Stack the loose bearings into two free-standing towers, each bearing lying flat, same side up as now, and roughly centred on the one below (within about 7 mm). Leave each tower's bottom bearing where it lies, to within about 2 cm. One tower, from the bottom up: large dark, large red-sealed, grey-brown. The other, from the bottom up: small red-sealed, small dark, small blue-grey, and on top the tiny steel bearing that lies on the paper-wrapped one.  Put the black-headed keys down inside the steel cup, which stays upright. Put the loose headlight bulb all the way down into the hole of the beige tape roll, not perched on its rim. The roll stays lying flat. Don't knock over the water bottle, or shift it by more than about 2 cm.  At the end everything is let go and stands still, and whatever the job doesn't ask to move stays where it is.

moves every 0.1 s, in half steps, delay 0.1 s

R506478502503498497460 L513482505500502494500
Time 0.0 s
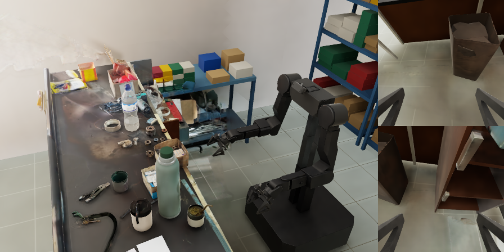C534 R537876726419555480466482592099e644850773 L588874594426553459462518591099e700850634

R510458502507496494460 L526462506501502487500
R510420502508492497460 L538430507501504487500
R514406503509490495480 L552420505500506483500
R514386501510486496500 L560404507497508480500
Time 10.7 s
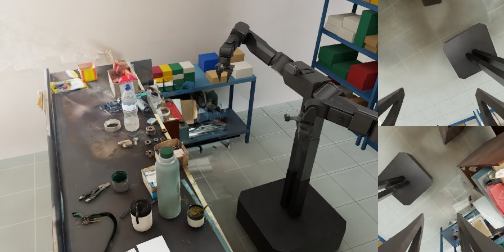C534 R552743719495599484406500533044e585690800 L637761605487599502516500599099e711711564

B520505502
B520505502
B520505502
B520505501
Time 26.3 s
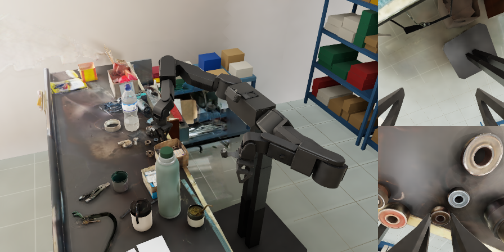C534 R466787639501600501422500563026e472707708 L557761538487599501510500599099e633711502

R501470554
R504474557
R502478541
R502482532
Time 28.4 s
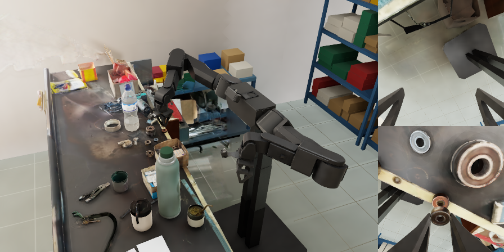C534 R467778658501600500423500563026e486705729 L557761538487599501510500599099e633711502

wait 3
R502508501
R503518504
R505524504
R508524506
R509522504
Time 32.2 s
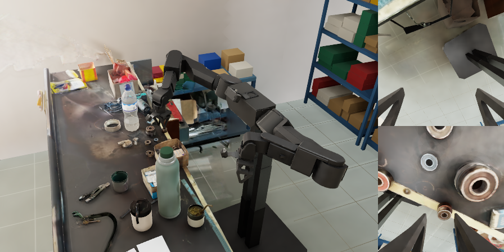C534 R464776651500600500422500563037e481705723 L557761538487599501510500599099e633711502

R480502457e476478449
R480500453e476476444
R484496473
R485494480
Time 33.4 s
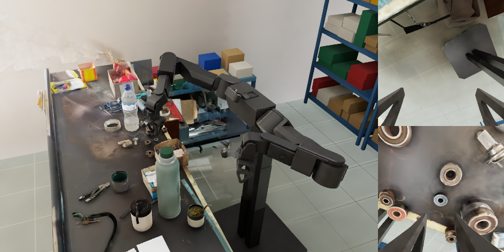C534 R457777637500600499423501563037e474702708 L557761538487599501510500599099e633711502

hold
hold
hold
hold
hold
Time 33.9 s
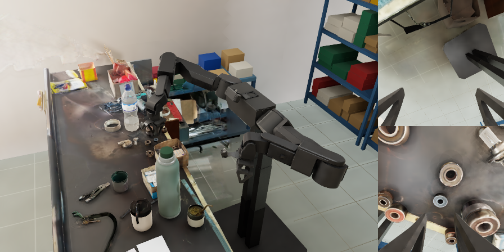C534 R457779638500600500423500563037e474702708 L557761538487599501510500599099e633711502

hold
hold
hold
R499512497
R499524497
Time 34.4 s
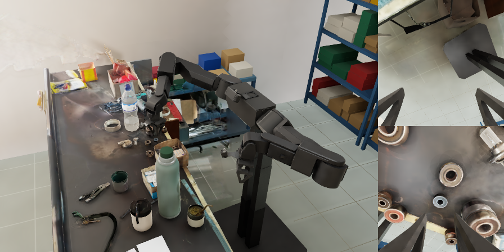C534 R457779637500600500423500563037e474702707 L557761538487599501510500599099e633711502

R502532501
R501522503
R499514502
R498514499
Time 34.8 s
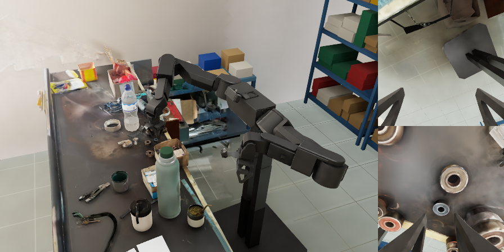C534 R457784637501600500423501564037e472704706 L557761538487599501510500599099e633711502

R502518501
R501518503e495520502
R499516502e494522504
R503512499
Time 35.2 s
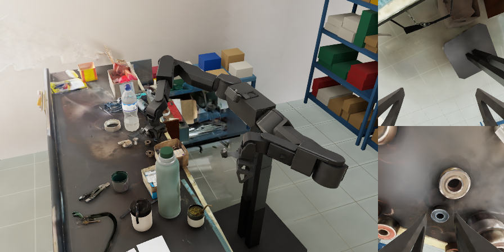C534 R458787637501600501422500563037e472706705 L557761538487599501510500599099e633711502

hold
R495496497
R496496500
R496496500
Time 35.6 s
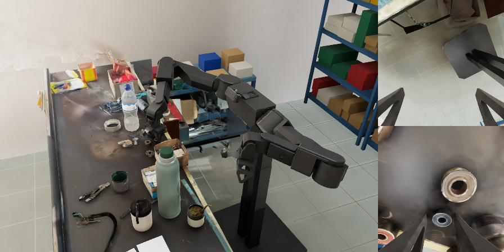C534 R458789637501600501422500563037e471708705 L557761538487599501510500599099e633711502

R497496501
R498496499
hold
hold
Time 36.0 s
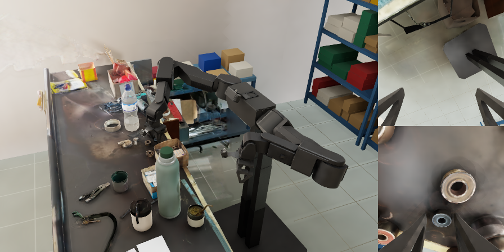C534 R458789637501600501422500563037e471708705 L557761538487599501510500599099e633711502

hold
R499498502500500500476
R499498502500500500476
R499498502500500500487
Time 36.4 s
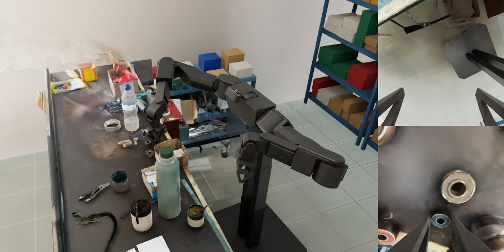C534 R457788637501600501422500563026e471708705 L557761538487599501510500599099e633711502

R499498502500500500490
R500498500500500500490
R500498500500500500490
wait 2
R500488500
R500478500
R502452505
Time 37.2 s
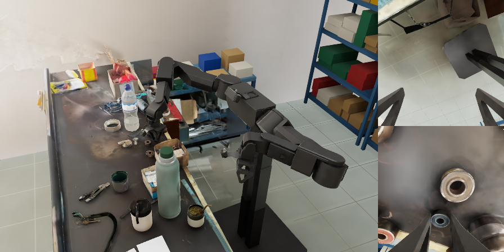C534 R458788637501600501422500563024e472707706 L557761538487599501510500599099e633711502

R503428512
R514432531
R528454549
R529476547
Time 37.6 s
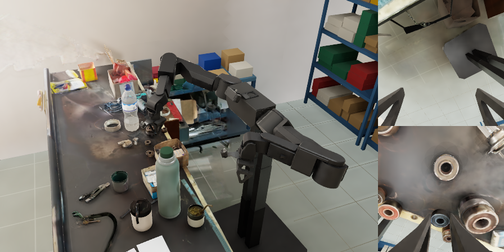C534 R458779641500600501423500564024e474704711 L557761538487599501510500599099e633711502

R523484540
R522492537
R524494538
R518494531
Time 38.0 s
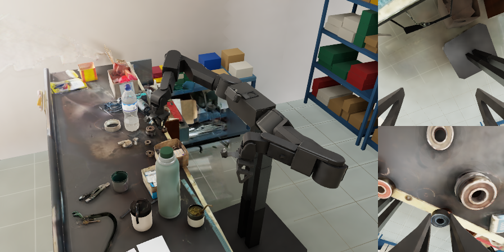C534 R463777651501600500423501564024e480704722 L557761538487599501510500599099e633711502

R513494519
R511494514
R511494514
R510494516
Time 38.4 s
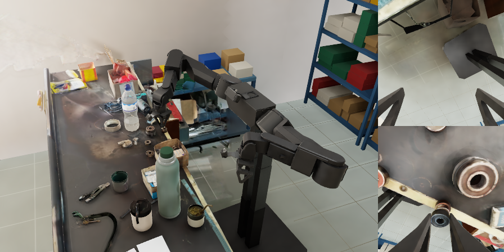C534 R465777654501600500423501564024e483705726 L557761538487599501510500599099e633711502

R508494515
R508494515
R509492513
R507492508
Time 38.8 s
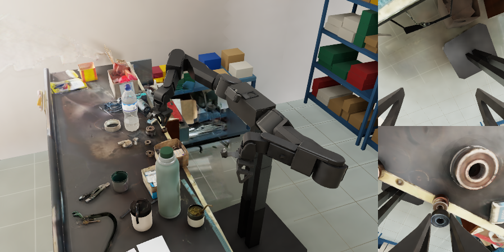C534 R466777657501600500423501564024e485705729 L557761538487599501510500599099e633711502

R505494503
R503494499
R502494501
R502494501
R502494501
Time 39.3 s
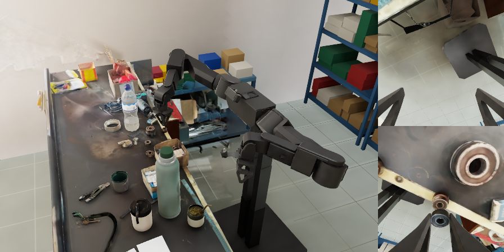C534 R467777658501600500423501564024e486706730 L557761538487599501510500599099e633711502

R503496499
hold
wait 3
R502508501
R502518501
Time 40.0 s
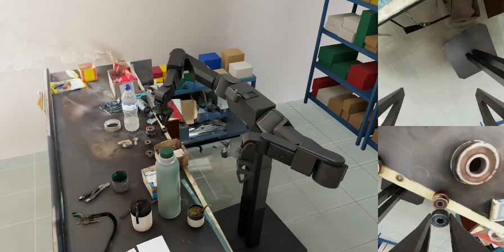C534 R467776658501600500422500563024e486705730 L557761538487599501510500599099e633711502

R504522502
R505522503
R505522503
R505520503
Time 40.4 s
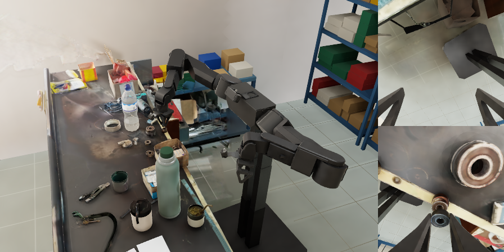C534 R467779658500600500422500563024e486706730 L557761538487599501510500599099e633711502

R505522503
R504522502
R504520502
R504514502
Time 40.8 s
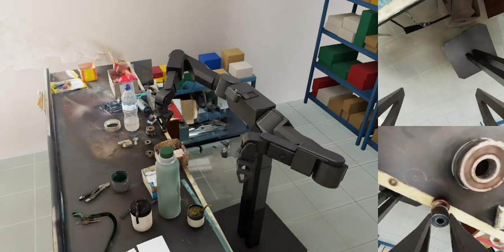C534 R467782659500600500422500563024e485707729 L557761538487599501510500599099e633711502

R504508502
R502506501
R502506501
R502506501
R502504501
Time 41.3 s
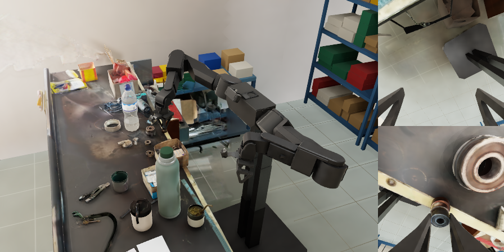C534 R467782659500600500422500563024e485707729 L557761538487599501510500599099e633711502

hold
hold
hold
hold
R498498499500500500527
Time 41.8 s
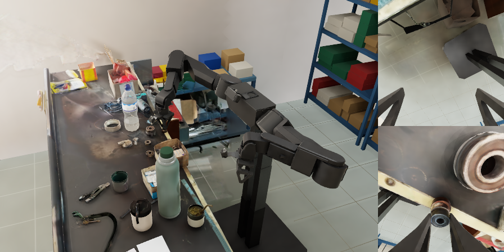C534 R468783659501600500422500563024e485707729 L557761538487599501510500599099e633711502

R498498499500500500527
R500498500500500500519
hold
hold
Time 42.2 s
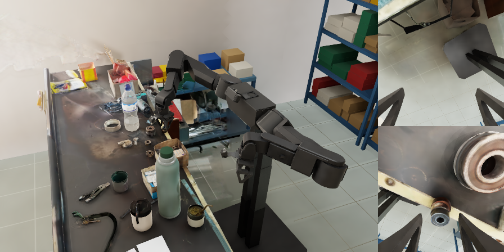C534 R468783659501600500422500563049e485707729 L557761538487599501510500599099e633711502

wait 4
R500478500
R500456500
R504454473496500505500
R510464447491500509500
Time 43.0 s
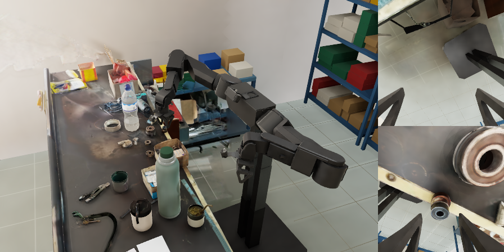C534 R468780659502600502423500564049e485706728 L557761538487599501510500599099e633711502

R527480429493494505500
R534486425493494505500
R531494435494496504500
R536496439495494502500
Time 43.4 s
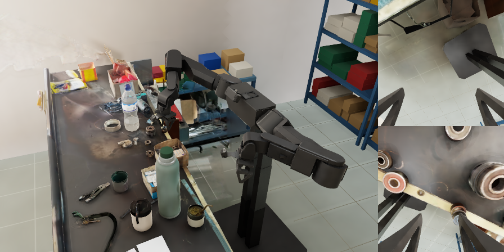C534 R471777647496600497424499565049e480703720 L557761538487599501510500599099e633711502

R529494443495496502500
R529494448495494502500
R520496467
R517496477
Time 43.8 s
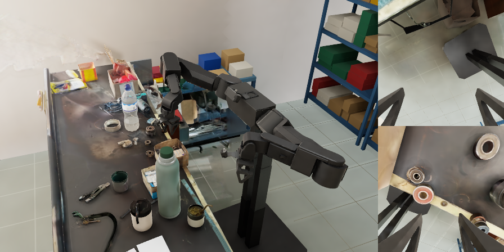C534 R475776636493600493423499564049e474703710 L557761538487599501510500599099e633711502

R514498476497500501500
R515498474
R516498481
R512498484498498499500
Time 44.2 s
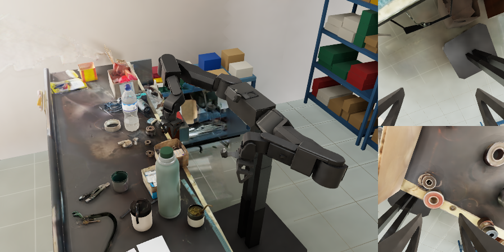C534 R477776632492599492423499564049e472703705 L557761538487599501510500599099e633711502

R510498489
R509504495
R505508498
R507512499
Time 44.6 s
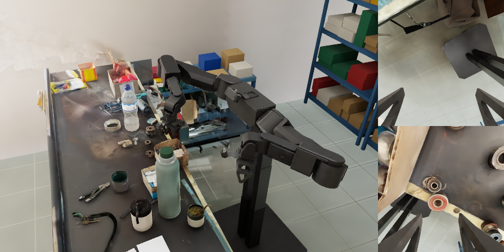C534 R477777630492599492423499563049e472704703 L557761538487599501510500599099e633711502

R506508501
R505504503
R504500502
R504498500
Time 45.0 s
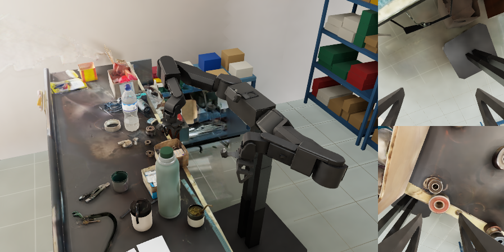C534 R478779630493599491423500563049e471705703 L557761538487599501510500599099e633711502

R504498500
R504498500
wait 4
R498512499
R497524496
R498530499
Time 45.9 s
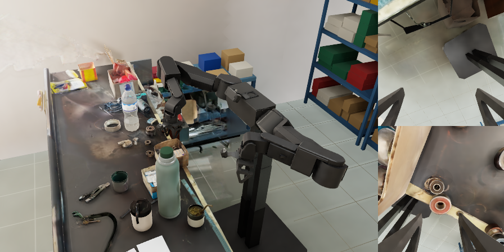C534 R478779629492599491422500563049e471705702 L557761538487599501510500599099e633711502

R497522501
R495516502
R494514499
R495516502
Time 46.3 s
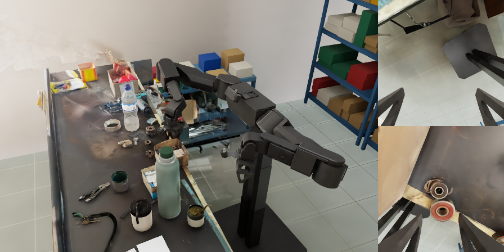C534 R479784629493599491422500562049e469708701 L557761538487599501510500599099e633711502

R493516501
R493518501
R493514501
R495508502
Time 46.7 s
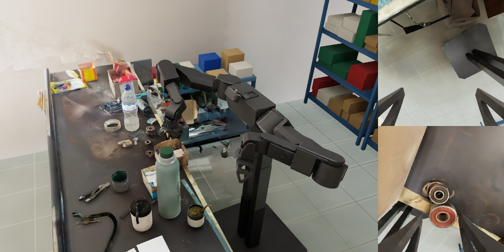C534 R479787629493599491422500562049e469710700 L557761538487599501510500599099e633711502

R492502503
R493500501
R493502501
R493500501
R495500502
hold
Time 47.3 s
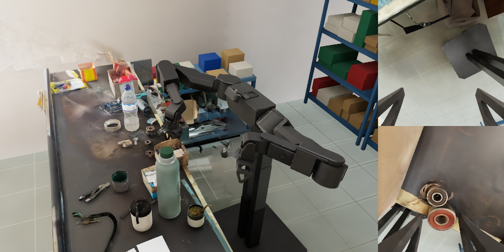C534 R478788629493599491422500563049e469710700 L557761538487599501510500599099e633711502

hold
hold
R499498502499500502476
R500498500499500502476
R502498501500500500487
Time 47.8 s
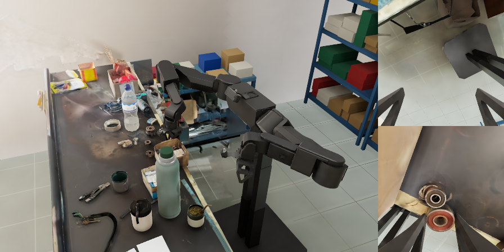C534 R478788629492599491422500563038e469710700 L557761538487599501510500599099e633711502

R502498501500500500489
R502498501500500500489
R502498501500500500489
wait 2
R502472501
R502446501
R488428488497490501490
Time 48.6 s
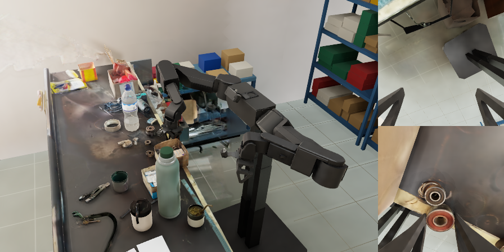C534 R479786630494600493422500563037e469709700 L557761538487599501510500599099e633711502

R474422476494482504490
R455448474496476505490
R446468470497470505490
R444484473500472504490
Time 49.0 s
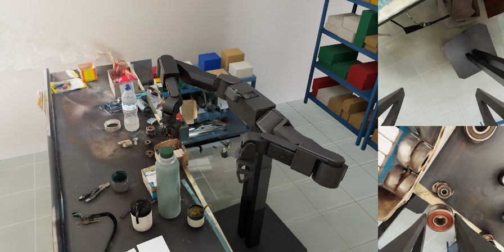C534 R477777626497600491411501546037e471703702 L557761538487599501510500599099e633711502

R445488471500470504490
R448488469499468502490
R448488466498470504490
R446492470498470504490
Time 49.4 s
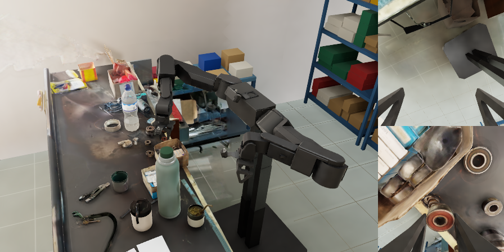C534 R469776620499599490402501521037e471702700 L557761538487599501510500599099e633711502

R450496470499468502490
R450498470502470501490
R449494467499470502490
R462494477498484504490
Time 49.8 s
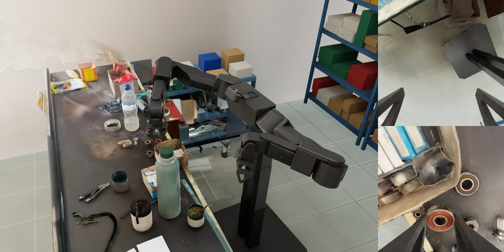C534 R462776615502599490400502494037e469703694 L557761538487599501510500599099e633711502

R465494481499488502490e497488474
R473490478497480501490e499486471
R466490477498482504490
R470484484497490505490
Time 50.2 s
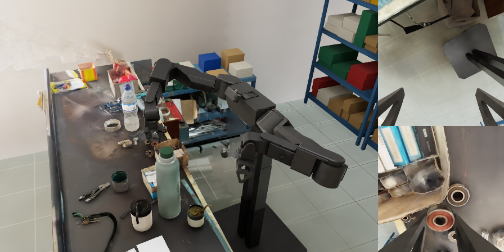C534 R458777612505599490402503481037e468703689 L557761538487599501510500599099e633711502

R473486487498494504490
R480488486498488504490
R479490483498490504490
R481492484497490501490
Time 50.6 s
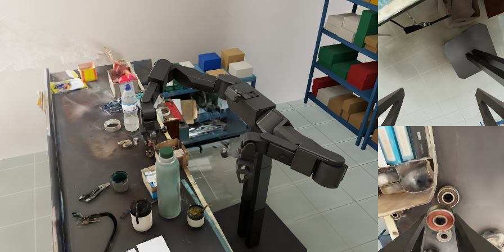C534 R454776610504599490404501471037e468703686 L557761538487599501510500599099e633711502

R481494484497488501490
R483492485497492501490
R488490488
R494490490
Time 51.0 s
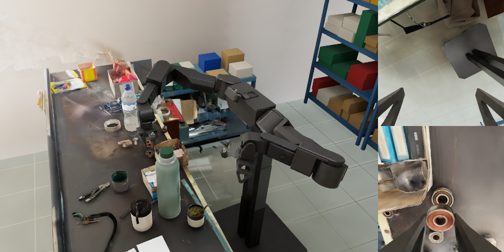C534 R452776609505599490406501465037e467703683 L557761538487599501510500599099e633711502

R497492492e503488495
R497492492e503488495
R495492497
R494488499
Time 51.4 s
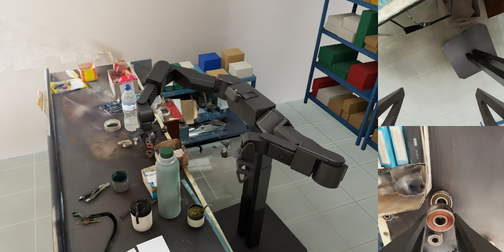C534 R452776608506599489407502464037e467703682 L557761538487599501510500599099e633711502

R496490500
R498492499
R500498500
hold
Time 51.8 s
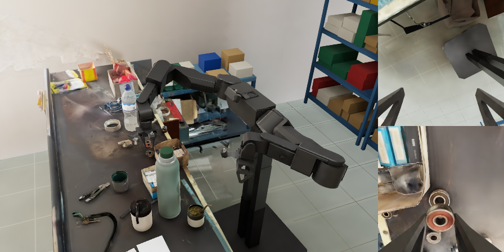C534 R451775608505599489406500465037e467702682 L557761538487599501510500599099e633711502

hold
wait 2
R502512501
R502524501
R505534503
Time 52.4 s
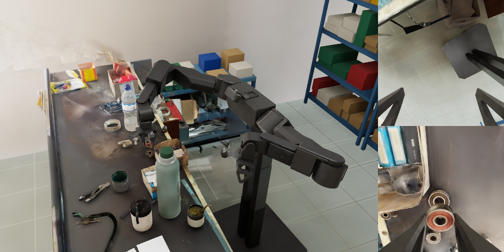C534 R451775607504599488407499464037e467702682 L557761538487599501510500599099e633711502

R510532503
R511532505
R510526503
R510528503
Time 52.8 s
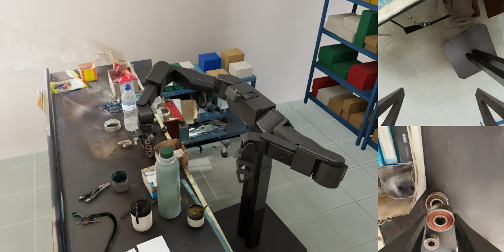C534 R450779607503599488406499465037e467704682 L557761538487599501510500599099e633711502

R510528503
R510528503
R510526503
R510520503
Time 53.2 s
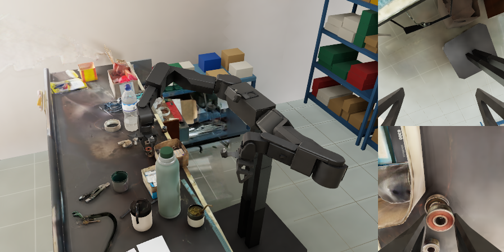C534 R450782607503599488406499465037e466706682 L557761538487599501510500599099e633711502

R510516503
R508512502
R508512502
R508510502
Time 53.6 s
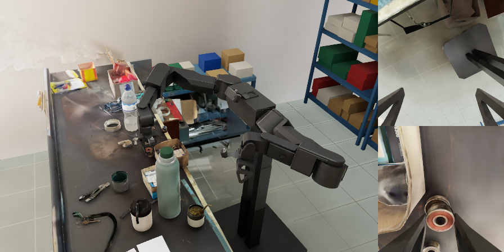C534 R451783607504599488406500465037e466706682 L557761538487599501510500599099e633711502

R504504500
hold
hold
hold
R500498500500500500514
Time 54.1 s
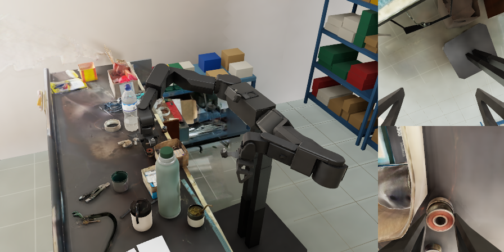C534 R452784608505599489407500464037e466707681 L557761538487599501510500599099e633711502

R500498500500500500511
R500498500500500500508
hold
hold
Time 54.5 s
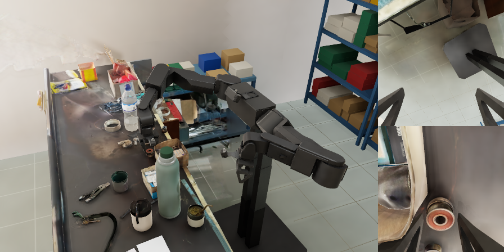C534 R452784608505599489407500464047e466707681 L557761538487599501510500599099e633711502

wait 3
R500474500
R500448500
R492446525503506504500
R480456550505512507500
R482478575507516503500
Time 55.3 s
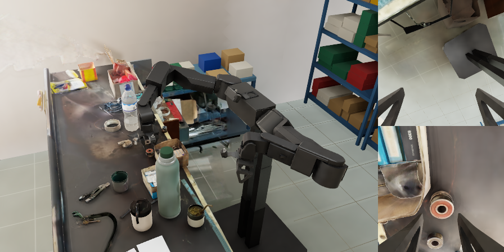C534 R452778610504600491406501466047e467704683 L557761538487599501510500599099e633711502

R481490577510516503500
R488488563507514503500
R491486538503508504500
R493486534504506502500
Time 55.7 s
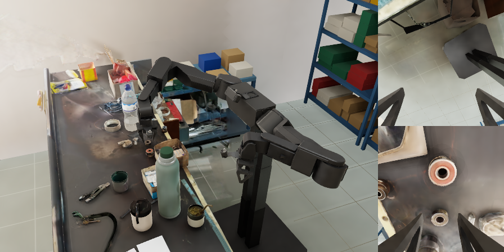C534 R449778622502600497403501475047e469702692 L557761538487599501510500599099e633711502

R491488533504508502500
R492490531501508503500
R491490529501506503500
R493490523502504501500
